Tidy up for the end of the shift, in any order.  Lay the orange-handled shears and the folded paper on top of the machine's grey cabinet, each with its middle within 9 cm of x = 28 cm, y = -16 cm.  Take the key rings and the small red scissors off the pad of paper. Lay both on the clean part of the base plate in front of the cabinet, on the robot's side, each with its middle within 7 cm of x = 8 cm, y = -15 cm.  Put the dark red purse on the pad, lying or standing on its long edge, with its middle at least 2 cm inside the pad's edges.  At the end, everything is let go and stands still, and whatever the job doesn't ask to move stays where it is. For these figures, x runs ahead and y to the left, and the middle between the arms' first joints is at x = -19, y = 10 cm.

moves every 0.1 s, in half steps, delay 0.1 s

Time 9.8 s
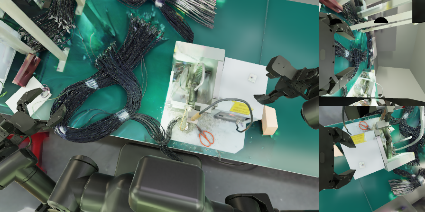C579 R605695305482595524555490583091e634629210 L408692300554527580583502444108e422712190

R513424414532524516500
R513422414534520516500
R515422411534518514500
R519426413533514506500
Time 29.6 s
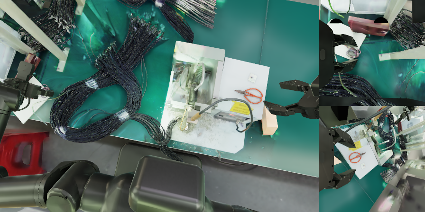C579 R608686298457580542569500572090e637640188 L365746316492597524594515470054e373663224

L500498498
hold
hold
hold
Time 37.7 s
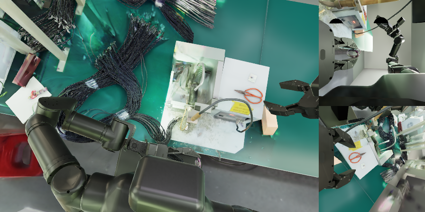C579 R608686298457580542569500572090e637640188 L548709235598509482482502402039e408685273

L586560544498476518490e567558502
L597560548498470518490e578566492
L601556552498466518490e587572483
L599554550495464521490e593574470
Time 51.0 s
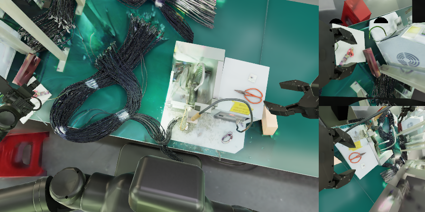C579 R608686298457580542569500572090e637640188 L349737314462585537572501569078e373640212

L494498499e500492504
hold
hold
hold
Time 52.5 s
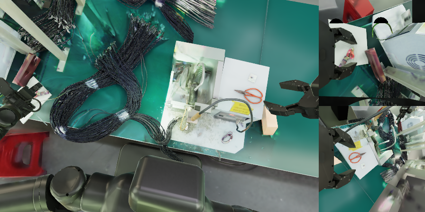C579 R608686298457580542569500572090e637640188 L348746314466587536573500569078e372640217

L500504500500500500460
L500504500500500500468
L500504498498500500486
L502504498498500498488
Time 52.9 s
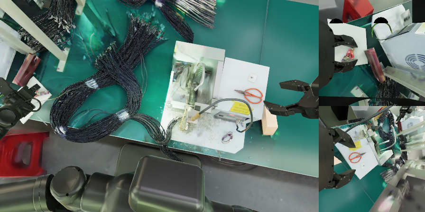C579 R608686298457580542569500572090e637640188 L347746314466586537572500569051e372641217

L502504498500500498488
L501504496500500500488
L501504496
L503504496
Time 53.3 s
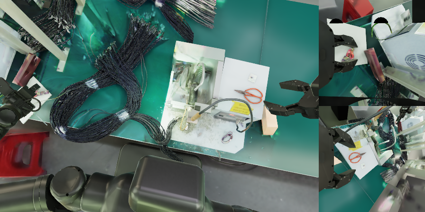C579 R608686298457580542569500572090e637640188 L347746314466586537572499569051e372641217

L501504496
L501504496
L516488502504500503490
L531474508511502507490
L557448523524502511490
L568428532532500516490
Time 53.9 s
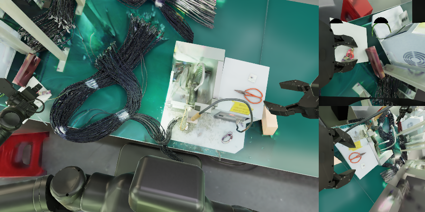C579 R608686298457580542569500572090e637640188 L351742315462583541573499569051e372640215

L586426530536500514490
L588430523537498509490
L590432507539496503490
L590434493540498499490
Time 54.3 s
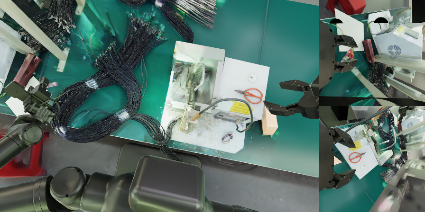C579 R608686298457580542569500572090e637640188 L366727320453565560572489568051e372641212

L587436467536506498490
L582438445530512498490
L568438427522516501490
L563440422517522504490
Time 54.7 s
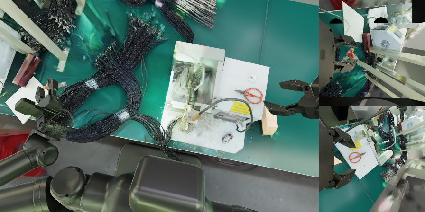C579 R608686298457580542569500572090e637640188 L383712314458547577576473558051e373640207

L559436420515524508490
L556436418514526512490
L554436419512528515490
L550436417510528515490
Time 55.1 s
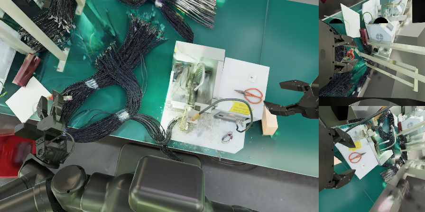C579 R608686298457580542569500572090e637640188 L398696296474533591590474535051e380628193

L526464450505514507490
L502492482
hold
L500496502
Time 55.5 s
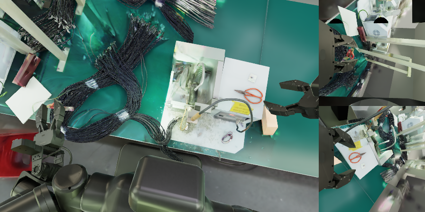C579 R608686298457580542569500572090e637640188 L401692290478530593593476529051e385620188

L500496502
L500496502
L500496502
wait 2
L506500503500502500490e498502502
L523510509500510498490e491510511
L551524518498518496490e479522525
L577538523497526494490e468536538
L604542527497536492490e464548551
L626548525497542492490e462556563
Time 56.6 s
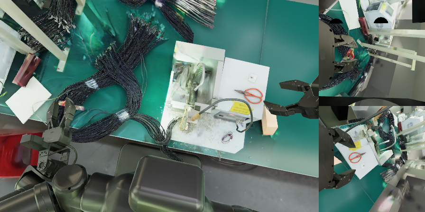C579 R608686298457580542569500572090e637640188 L414697294493532595595473516051e380626194

L648548520499548492490e461566575
L667546512499554492490e466574587
L683540499501560492490e474576598
L694532486505564491490e485582609
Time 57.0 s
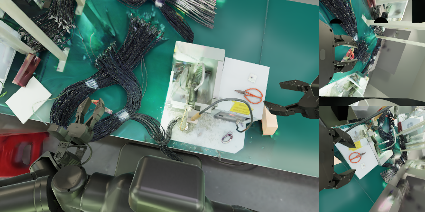C579 R608686298457580542569500572090e637640188 L445707297529533590593468482051e374639210

L699526467509568493490e496586617
L697518449511568495490e511582624
L693512432513568494490e528578626
L685506417515568494490e542574626
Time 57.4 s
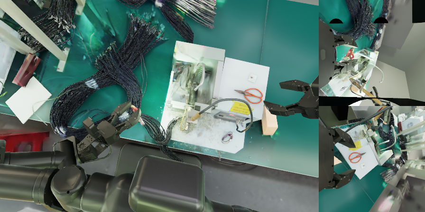C579 R608686298457580542569500572090e637640188 L486711289569525568572466439051e374656233

L669504402518566496490e555568620
L652500392522564497490e567556617
L635498388522562497490e578548607
L617500387522558497490e583538597
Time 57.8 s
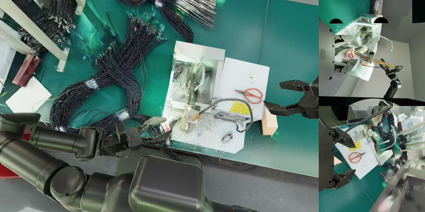C579 R608686298457580542569500572090e637640188 L520712268593516532535475410051e386669257

L600498393524552497490e585532586
L584502399524546497490e586524574
L567502407522542497490e580516561
L552504419518536500490e570510548
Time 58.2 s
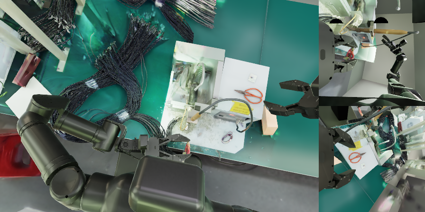C579 R608686298457580542569500572090e637640188 L539712246599512499500490401051e402675274

L538502437516526500490e557506537
L527500454512518499490e543504525
L515502474508512499490e526502515
L505504491504506500490e511500507
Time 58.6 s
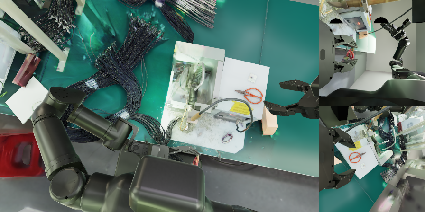C579 R608686298457580542569500572090e637640188 L546712234598512483483499402051e413677281

hold
hold
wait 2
L508506503500498502490e506506499
L528518517500490504490e516520498
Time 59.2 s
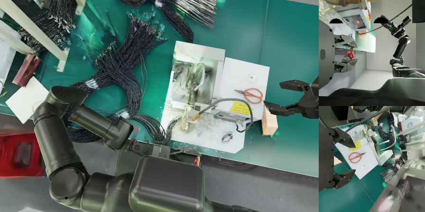C579 R608686298457580542569500572090e637640188 L547712233598512481481501402051e415677281

L557530535501480508490e532542494
L579540549499470512490e547560488
L590540561498462514490e556574479
L593540569496458515490e562582466
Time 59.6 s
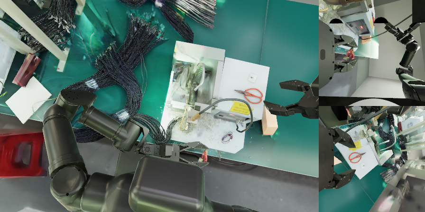C579 R608686298457580542569500572090e637640188 L559720241598520498498501400051e421686280

L586536576492454517490e565586454
L572534578488450518490e563584442
L552532574486452518490e560578434
L532536565482458520490e552568433
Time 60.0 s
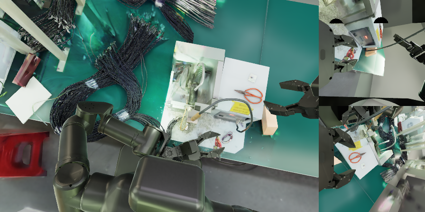C579 R608686298457580542569500572090e637640188 L575728257590533528530498405051e434701271

L515534557482464520490e543554438
L503528542486472516490e532538448
L499520524491482509490e518524466
L499510508496492502490e506510485
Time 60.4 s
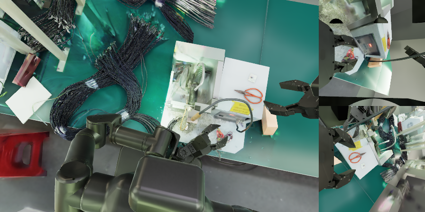C579 R608686298457580542569500572090e637640188 L578734267577547543551494414051e442711261

hold
hold
hold
hold
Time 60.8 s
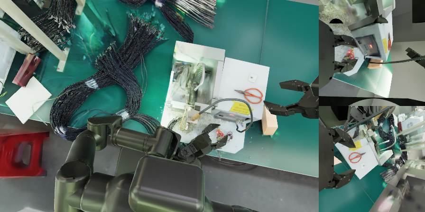C579 R608686298457580542569500572090e637640188 L578735267576548544553494416051e443712259

L498500500498500500517
L498498500498500500517
L495492495504504498514
L493488489506508497506
